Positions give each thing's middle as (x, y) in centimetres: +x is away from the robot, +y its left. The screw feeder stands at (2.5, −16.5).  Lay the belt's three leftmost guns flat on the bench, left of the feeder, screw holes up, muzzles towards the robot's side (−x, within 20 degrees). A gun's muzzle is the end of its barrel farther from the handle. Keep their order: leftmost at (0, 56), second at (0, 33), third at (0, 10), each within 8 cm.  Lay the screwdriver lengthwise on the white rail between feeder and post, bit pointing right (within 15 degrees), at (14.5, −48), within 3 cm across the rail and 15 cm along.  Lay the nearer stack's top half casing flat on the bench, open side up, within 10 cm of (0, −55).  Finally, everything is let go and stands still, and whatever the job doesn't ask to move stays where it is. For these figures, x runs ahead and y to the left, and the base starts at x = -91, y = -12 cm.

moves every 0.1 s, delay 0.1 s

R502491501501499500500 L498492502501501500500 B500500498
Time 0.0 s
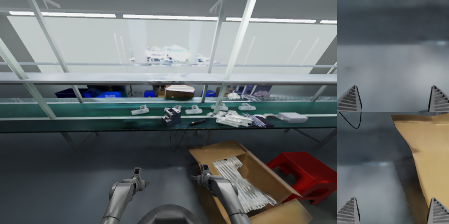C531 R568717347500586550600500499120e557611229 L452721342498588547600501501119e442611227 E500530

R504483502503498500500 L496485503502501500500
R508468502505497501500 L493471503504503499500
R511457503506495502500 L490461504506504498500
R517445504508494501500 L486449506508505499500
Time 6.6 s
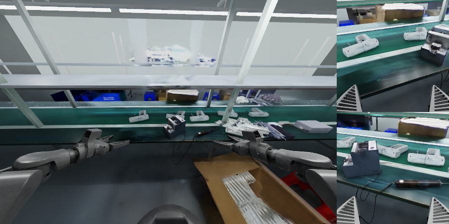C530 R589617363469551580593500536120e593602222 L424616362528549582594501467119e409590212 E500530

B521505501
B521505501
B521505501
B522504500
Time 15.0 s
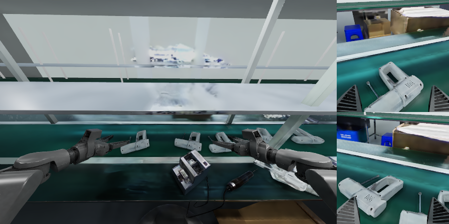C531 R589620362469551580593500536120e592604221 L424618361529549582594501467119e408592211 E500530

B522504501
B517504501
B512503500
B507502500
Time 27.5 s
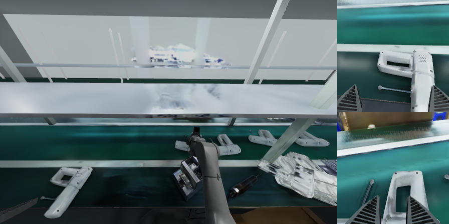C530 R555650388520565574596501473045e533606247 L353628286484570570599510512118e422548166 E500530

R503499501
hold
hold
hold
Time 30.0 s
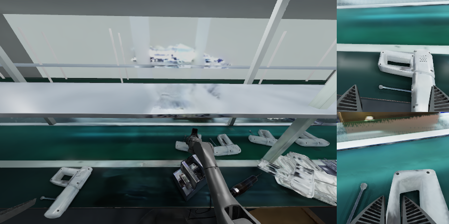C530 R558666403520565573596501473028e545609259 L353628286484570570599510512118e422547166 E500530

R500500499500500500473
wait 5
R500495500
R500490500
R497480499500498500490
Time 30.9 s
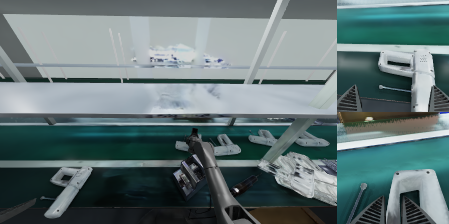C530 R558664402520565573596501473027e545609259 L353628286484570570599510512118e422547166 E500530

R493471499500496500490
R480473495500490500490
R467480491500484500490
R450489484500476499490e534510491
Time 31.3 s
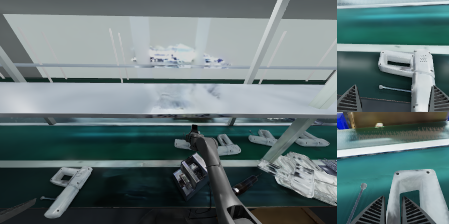C530 R552655401512565575599501484027e547609258 L353628286484570570599510512118e422547166 E500530

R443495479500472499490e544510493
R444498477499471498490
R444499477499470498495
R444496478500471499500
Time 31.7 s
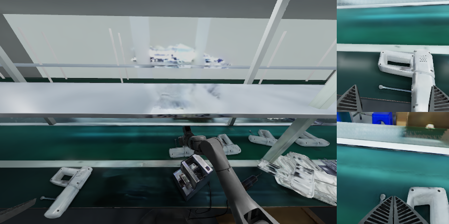C530 R526652392481565573597502523000e561612256 L353628286484570570599510512118e422547166 E500530

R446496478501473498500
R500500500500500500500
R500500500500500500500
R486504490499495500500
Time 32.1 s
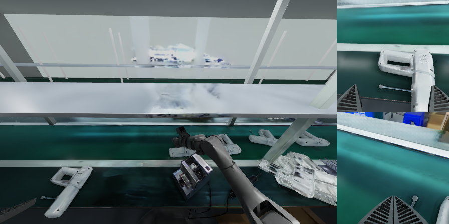C530 R514651387466565568590501544000e571611259 L353628286484570570599510512118e422547166 E500530

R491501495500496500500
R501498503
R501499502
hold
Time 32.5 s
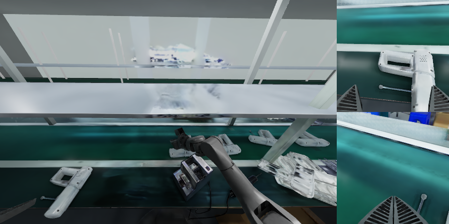C530 R510652385463566566588502547000e571611259 L353628286484570570599510512118e422547166 E500530

hold
R506499501499503500540
R511499500499506499540
R520499497499512499534
R528499496498516499511
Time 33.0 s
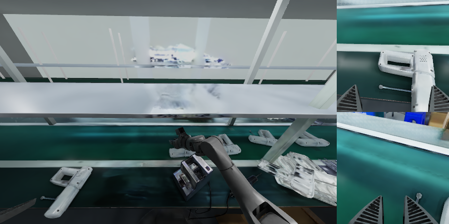C530 R514651386468566568591501542039e568612258 L353628286484570570599510512118e422547166 E500530

R534500493497521500505e464502483
R539498492497524500500e458499483
R534499491497522500500
R529499493497519500500
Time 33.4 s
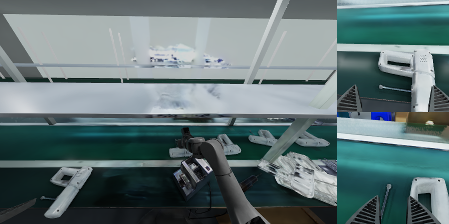C530 R529650384491568573599500513046e555612252 L353628286484570570599510512118e422547166 E500530

R520500495498514501500
R513500496499509501500
R507500498499505500500
R504500499
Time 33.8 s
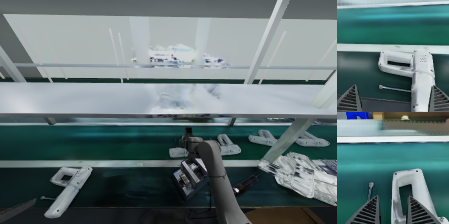C530 R536650383503570572600500495046e545610249 L353628286484570570599510512118e422547166 E500530

R502501500e504501501
R503501500e505502501
R503499501
R502499501
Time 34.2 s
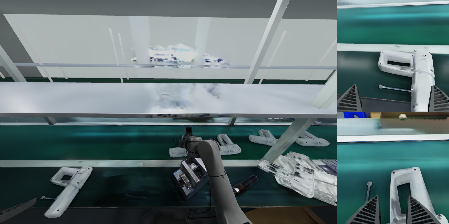C530 R537650382504570571600500494046e544610249 L353628286484570570599510512118e422547166 E500530

hold
hold
hold
R501505504
R501511508
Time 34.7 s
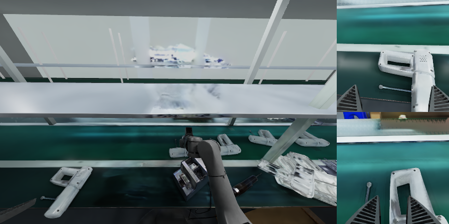C530 R537650383504570571600500494046e545610250 L353628286484570570599510512118e422547166 E500530

R501520514
R501526519
R500525519500500500500
R499521517
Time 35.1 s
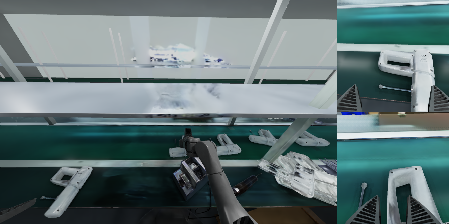C530 R538658388505570571600500493046e548611252 L353628286484570570599510512118e422547166 E500530

R498515513
R498511510
R498508507
R498506506
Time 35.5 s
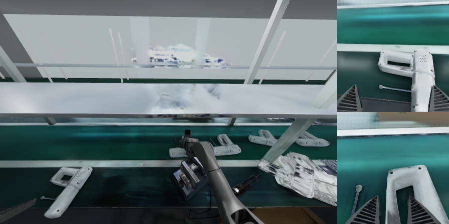C530 R539664393505570571600501493046e550611255 L353628286484570570599510512118e422547166 E500530

R497503503e506501502
R497501501e506501501
hold
R498501500
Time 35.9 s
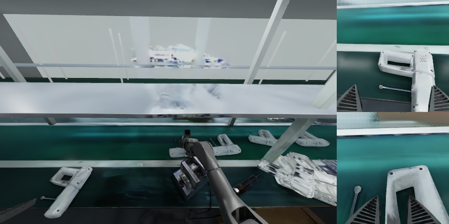C530 R539665395505570571600500493046e551611257 L353628286484570570599510512118e422547166 E500530

R497501500
R496500499
R497500499
hold
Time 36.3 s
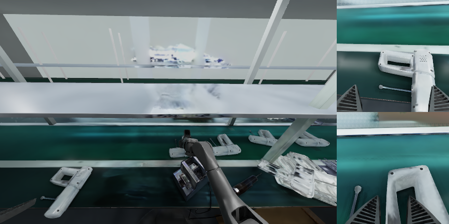C530 R538665395505570571600500493046e551611257 L353628286484570570599510512118e422547166 E500530

hold
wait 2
R500500500500500501460
R500500500500500501460
R501501500500500500474
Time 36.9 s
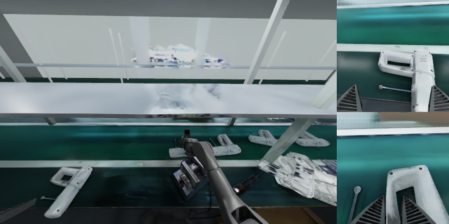C530 R538665395504570571600501494027e551611257 L353628286484570570599510512118e422547166 E500530

R502501500500500500474
R502501500500500500475
R502501500500500500475
hold
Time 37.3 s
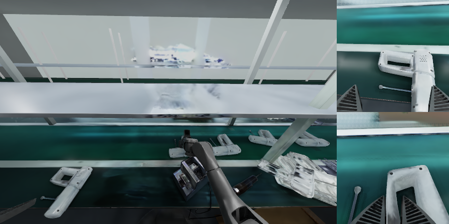C530 R538665395504570571600501494026e551611256 L353628286484570570599510512118e422547166 E500530

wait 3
R501495500
R501489500
R497479498
R493471497500498500490
R477475490500493500490
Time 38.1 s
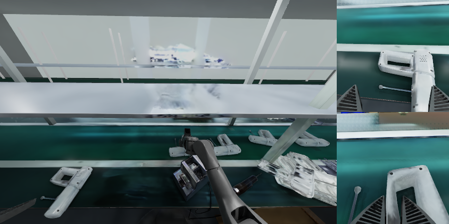C530 R537660394504570571600501494026e550611256 L353628286484570570599510512118e422547166 E500530

R466482483501490500490
R450492473500486500490
R443500466499483500490
R439502464499482500490
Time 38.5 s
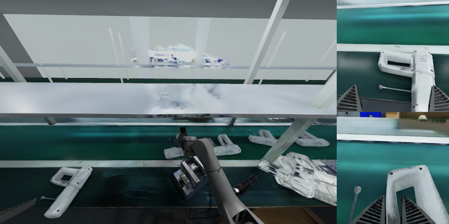C530 R522654386493570571600501509026e550611254 L353628286484570570599510512118e422547166 E500530

R441502464500482499490
R440501464500482499490e517504495
R442501464500482500490e517503501
R445498469501483499490
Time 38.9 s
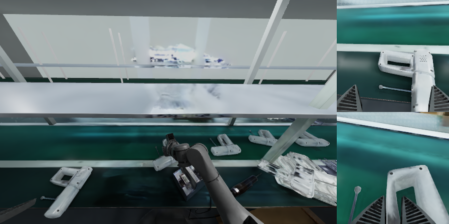C530 R497655371475570566594501534026e554612250 L353628286484570570599510512118e422547166 E500530

R442497469501483500490
R441498468500482500490
R442499468500482500490
R442499468500482499490
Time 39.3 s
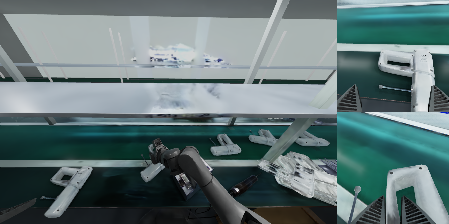C530 R473655358459570559583502556026e557612252 L353628286484570570599510512118e422547166 E500530

R441499468501483499490e502495525
R441497468501483500490e500494528
R445496474502483500490
R442496472501483500490
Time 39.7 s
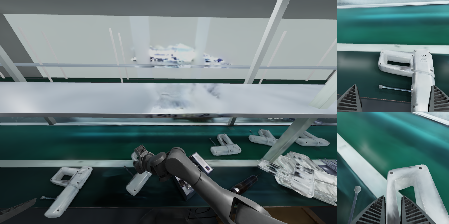C530 R449656342446570546566501575026e556611260 L353628286484570570599510512118e422547166 E500530

R440495472501483500490
R440494472501483500490
R440494472502483501490
R442495473502484501490e477480529
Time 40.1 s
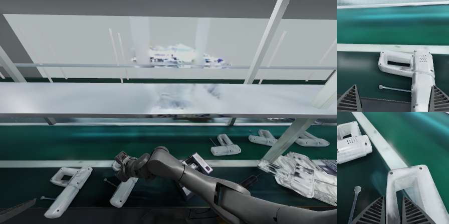C530 R425656329436571531545502589026e549606270 L353628286484570570599510512118e422547166 E500530

R445496475501484500490e473478527
R459504484501488500490
R471512491502492501490
R486517495501496500490
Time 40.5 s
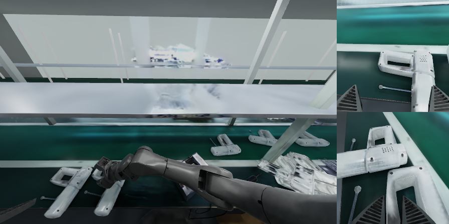C530 R407658319431570518527502596026e541600277 L353628286484570570599510512118e422547166 E500530

R494515500
R498512500
R499510500
R499505499
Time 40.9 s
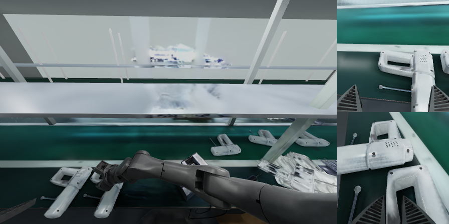C530 R404664319431570517525501597026e539599277 L353628286484570570599510512118e422547166 E500530

R499502498
R499500498
R499501498
R499501498
hold
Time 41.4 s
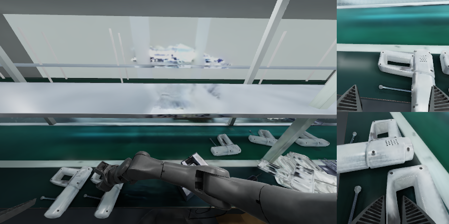C530 R404664319431570517525501597026e539599277 L353628286484570570599510512118e422547166 E500530

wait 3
R500500500500500500515
R500500500500500500515
R500500500500500500514
hold
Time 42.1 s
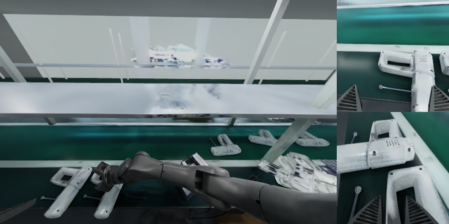C530 R404664318431570517525501597038e539599277 L353628286484570570599510512118e422547166 E500530

hold
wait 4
R504496499
R507492498
R515485498
